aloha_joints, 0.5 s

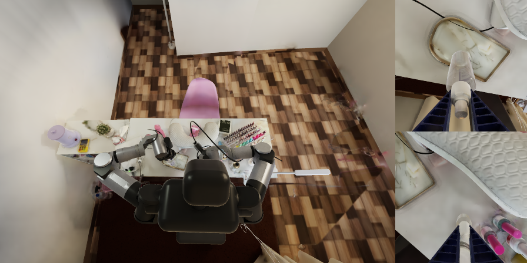R joints -71 -45 76 -127 -49 75 -31, 299 -20 107, 29 26 -92, 67 -74 0, 14. L joints -61 77 -60 -130 82 81 6, 261 212 147, -1 -2 -100, 26 -96 2, 28. Camera 26 -4 1234, 38 2 -92, 2 -100 -1
[-1.058, 1.340, -1.046, -2.261, 1.430, 1.419, 0.101, 0.27, -1.233, -0.783, 1.331, -2.209, -0.853, 1.317, -0.545, 0.14]

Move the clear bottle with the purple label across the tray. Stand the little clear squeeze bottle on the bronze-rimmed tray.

[-1.056, 1.338, -1.049, -2.263, 1.424, 1.417, 0.096, 0.41, -1.233, -0.783, 1.331, -2.209, -0.853, 1.317, -0.545, 0.08]
